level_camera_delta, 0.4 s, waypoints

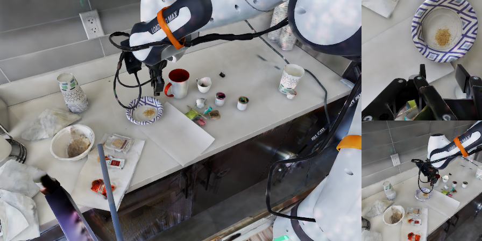R -94 577 619, -10 99 1, -28 -4 96, 46. Camera 747, 0 78 63, 100 0 0

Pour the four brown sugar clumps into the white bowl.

R449579527502526495501
